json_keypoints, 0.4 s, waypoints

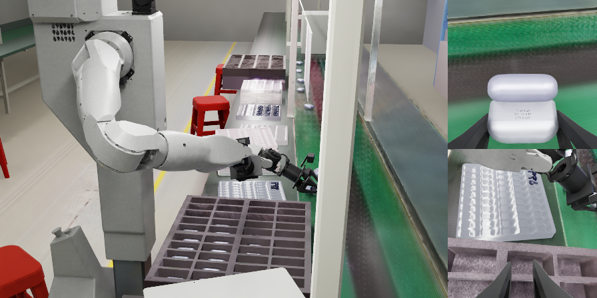R 458 -102 184, 14 78 -61, 98 -2 20, 20. L 706 109 53, 88 -15 -45, -17 -99 0, 59. Camera 547 -1749 877, -10 93 -34, 99 11 0
{"right": {"points": [441.2, -195.1, 257.5, 438.3, -101.1, 180.3, 477.7, -101.9, 188.3]}, "left": {"points": [599.6, 126.7, 106.0, 699.0, 70.0, 52.7, 712.1, 147.6, 52.5]}}

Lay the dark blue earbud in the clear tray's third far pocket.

{"right": {"points": [441.1, -195.1, 257.5, 438.5, -101.1, 180.3, 477.3, -101.9, 188.2]}, "left": {"points": [613.1, 121.6, 82.2, 711.3, 71.1, 22.1, 721.2, 145.5, 22.5]}}
